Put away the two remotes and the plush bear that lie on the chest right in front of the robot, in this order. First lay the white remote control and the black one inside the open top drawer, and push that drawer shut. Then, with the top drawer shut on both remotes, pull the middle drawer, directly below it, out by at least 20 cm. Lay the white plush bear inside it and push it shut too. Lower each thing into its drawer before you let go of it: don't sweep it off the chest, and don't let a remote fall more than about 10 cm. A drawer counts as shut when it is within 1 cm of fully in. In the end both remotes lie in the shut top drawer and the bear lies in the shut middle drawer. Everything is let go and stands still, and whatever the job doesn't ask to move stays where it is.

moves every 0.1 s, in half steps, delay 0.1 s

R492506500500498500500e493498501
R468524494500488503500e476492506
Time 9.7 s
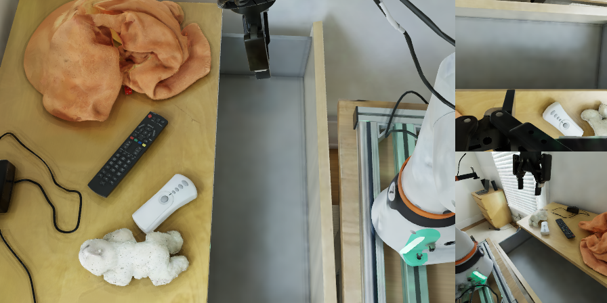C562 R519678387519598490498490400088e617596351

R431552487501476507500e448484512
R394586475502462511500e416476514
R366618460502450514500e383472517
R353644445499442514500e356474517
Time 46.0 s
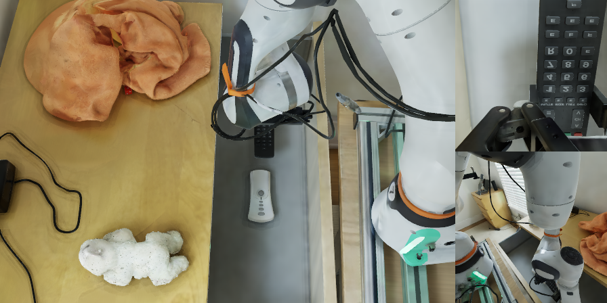C562 R528806434505600499400505503049e539638404

R489546515
R489542515
R491540514
R491538514
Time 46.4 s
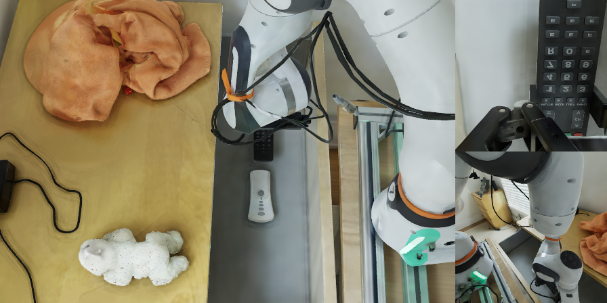C562 R528811435505600499400505503049e538643406

R492538512
R492538512
R492532512
R492526512
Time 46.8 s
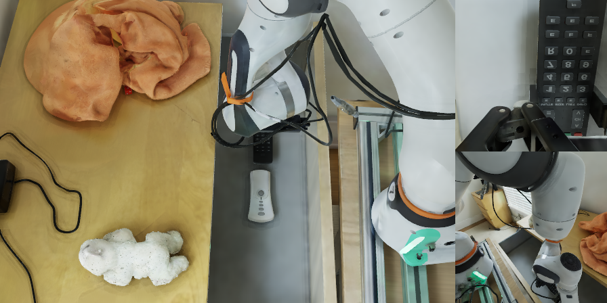C562 R527814435505600499400505503049e538646407

R492520512
R494516511
R495514510
R497510506
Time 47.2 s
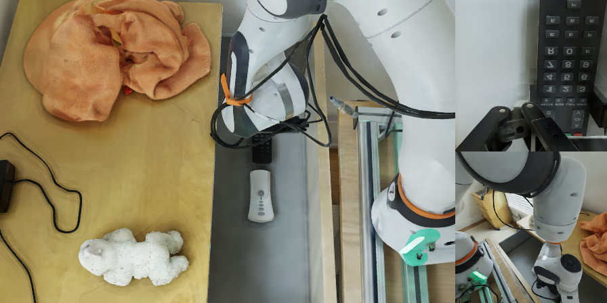C562 R527816436504600500400504503049e538648408

R499506501
R499506501
R499504501
R499504501
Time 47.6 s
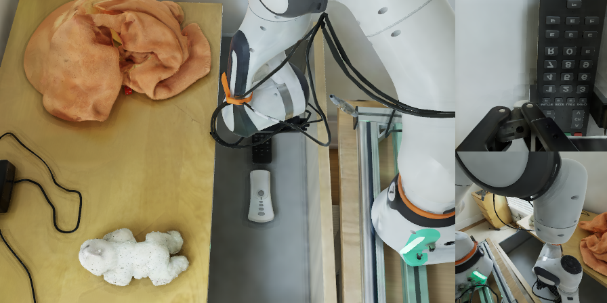C562 R527816436504600500400504502049e538648409

R499504501500500500522
R499504501500500500522
R499504501500500500522
R500504500500500500515
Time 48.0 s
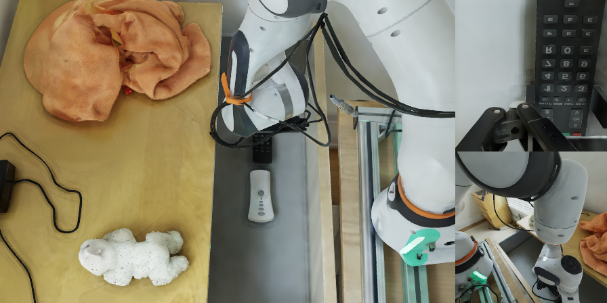C562 R526816436503600500400503502060e538649409

R501500499499500499506
R503496497
R502494496
R502494496
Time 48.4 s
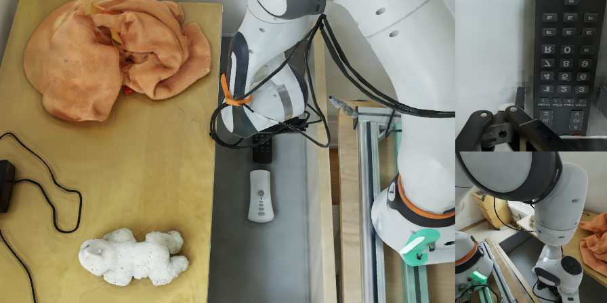C562 R526817436503600500400503502071e538649409

R502494496
R502494496
R502494496
R502494496
R502472496
R503450497
R503410497
R506376497
R519354497502498490484
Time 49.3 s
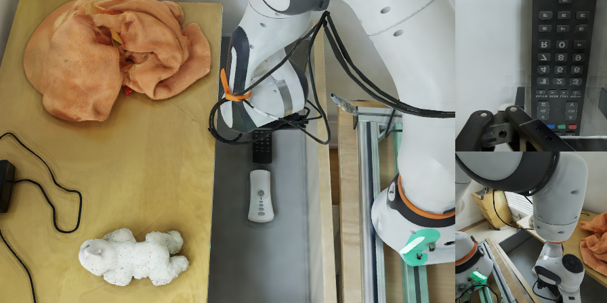C562 R526812437503600500400503503071e539644407

R529342496502498482484
R537340493504498475468
R537342490504500472478
R537346488506502471463
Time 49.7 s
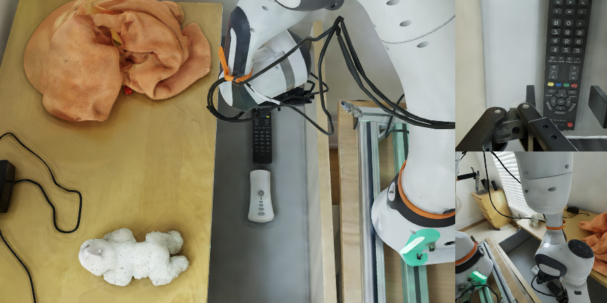C562 R530792439512599501401512501051e539627394

R542352489506502468471
R546354494506500468462
R548356499506500468472
R537398499505500479482
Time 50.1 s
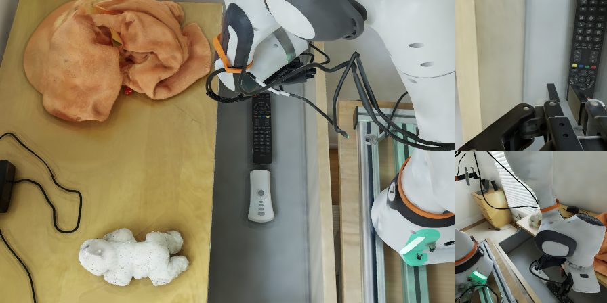C562 R535771439528596502404528501012e539615375

R523438498505502487492
R514474498503502494500
R511490503504500496500
R508494506504500496500
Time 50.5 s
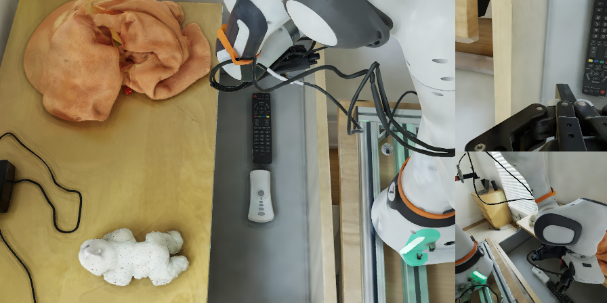C562 R538761438533594502406533501000e543609368

R505492509506500497500
R501492507
R500494506
R497496503
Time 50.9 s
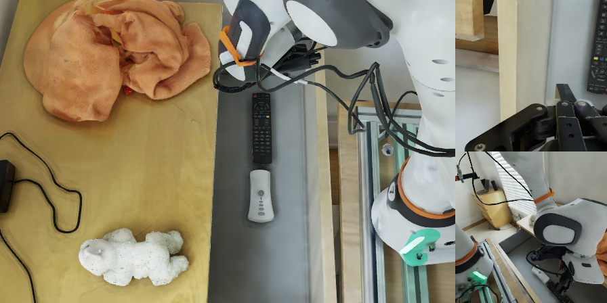C562 R539761439535594504406535502000e543609368

hold
R506500503499500499500e497502500
R527504508495502494500e487512504
R556508517489506488500e470524506
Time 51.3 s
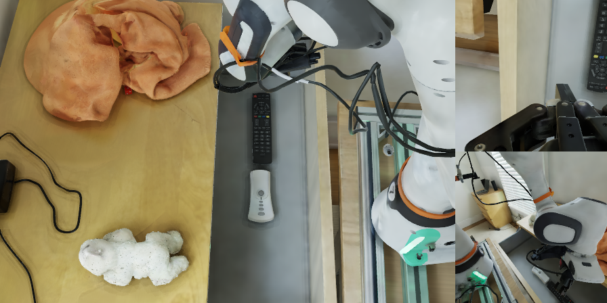C562 R539760439535594504406535502000e543609368

R587512527484510482500e450542510
R606514536478514479500e429564514
R614516545474516478500e410586517
R610514549471516480500e397604518
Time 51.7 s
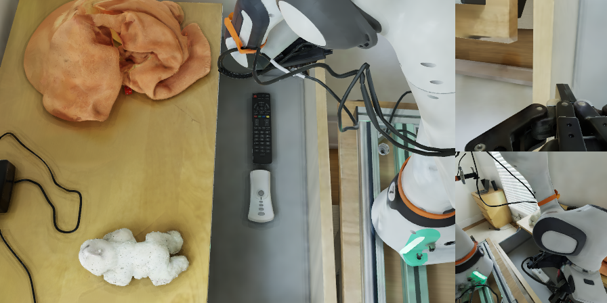C562 R552760440541591494409541506000e540611369

R599512553471514486500e393620519
R582510555473510494500e394630520
R564510558476506500500e401636519
R544510560480500508500e411638518
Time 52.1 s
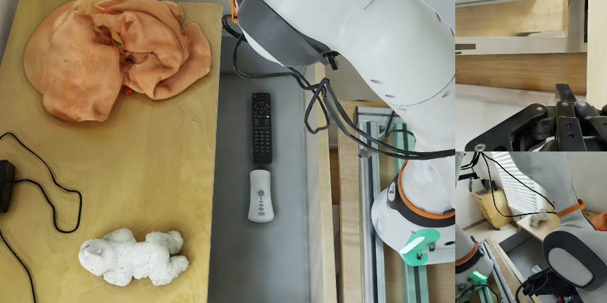C562 R567759444543587477411546508000e530622371

R523512561483496510500e423634519
R510514559487492512500e434626517
R500516554490490512500e447610516
R498518545492490510500e461590514
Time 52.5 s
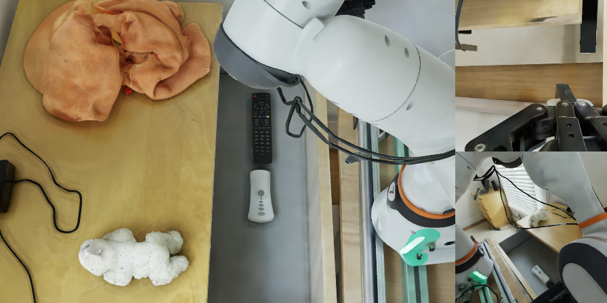C562 R571757450537587469409541506000e522634372

R498520534497492506500e471568513
R497522524498494504500
R498522518498494504500
R497520514498496504500
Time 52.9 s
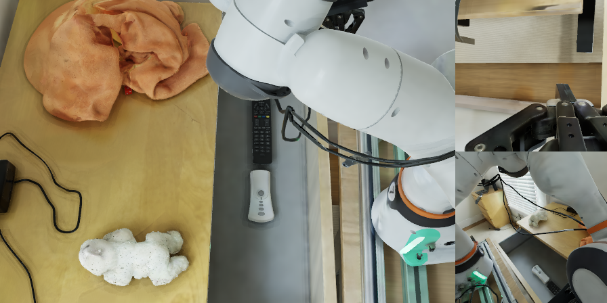C562 R571757453536588468408539504000e519641373

R497518514
R498516513
R502512511
R502508509
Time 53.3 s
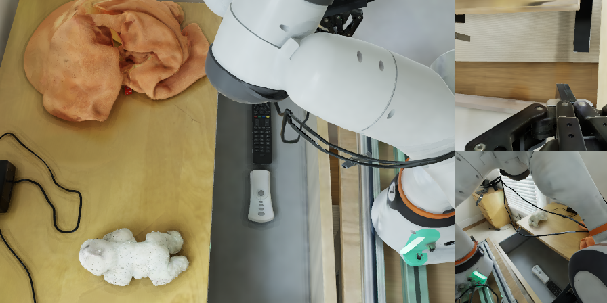C562 R571759454535588468407538502000e518643373

R501504504
hold
R496502496
R496500496
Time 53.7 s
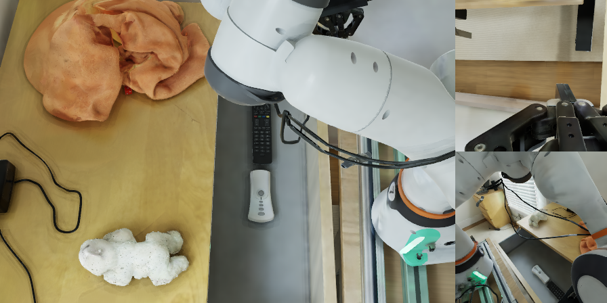C562 R571759455536588468408538502000e517645374

R496500496
R496500496
R496500496
R496500496
R497498497
R497498497
R497498497
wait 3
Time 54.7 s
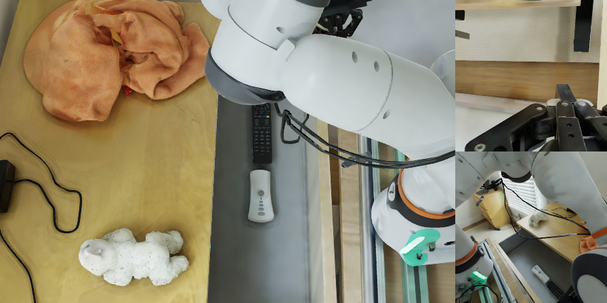C562 R571759455535588468407537502000e517645374

hold
hold
hold
hold
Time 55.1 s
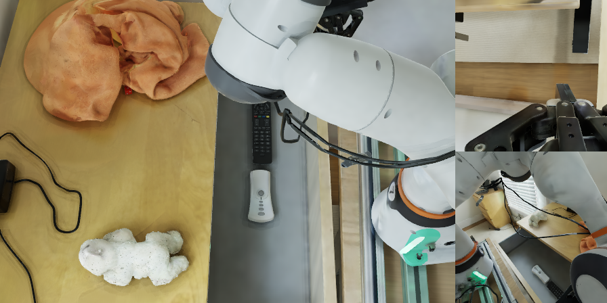C562 R571759454534588468407537502000e518644374

hold
R500516503500498506500
R500532503499498514500
R497558503501500528500
R497576503501498540500
R497578503501498548500
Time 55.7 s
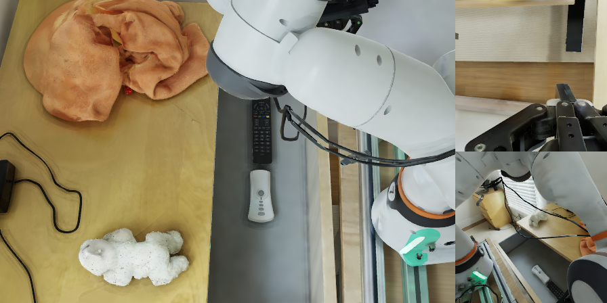C562 R570765454529590468405531503000e519644377

R496572504500498554500
R488556505500498557500
R484544506501498558500
R481532506502498552500
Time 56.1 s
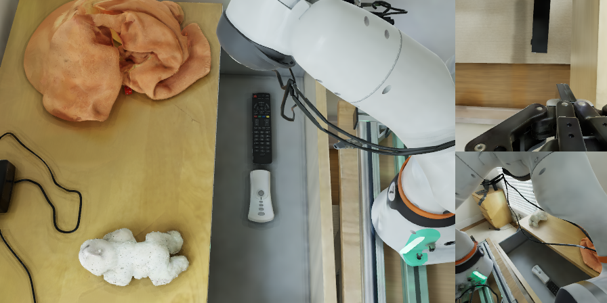C562 R570776454507594468400508503000e524642388

R477524507503498545500
R474516504503496533500
R472508501502496520500
R470506500499496511500
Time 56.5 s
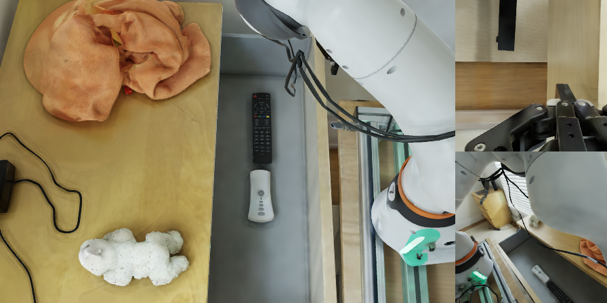C562 R568779455488594469401488504000e531639396

R470504500500496506500
R473506500500496506500
R477506499
R469506499
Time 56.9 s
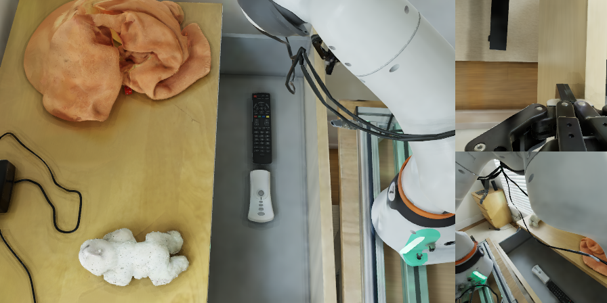C562 R565779455486594469401486503000e532638396

R459506499500498506500
R442508499501498510500
R426508499501498513500
R408508500501498518500
R397508499502498523500
R384508500502498526500
